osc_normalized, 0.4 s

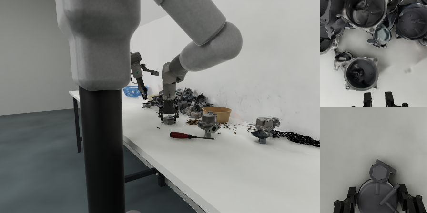R 338 132 21, 27 43 -86, 84 -54 0, 55. L 381 479 74, 31 4 -95, -3 -100 -5, 18. Camera -156 -636 259, 49 85 -19, 86 -50 0

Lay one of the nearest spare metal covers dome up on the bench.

[-0.003, 0.002, 0.010, 0.012, -0.003, -0.004, -0.80, 0.000, 0.002, -0.001, 0.000, 0.000, 0.000, 0.46]
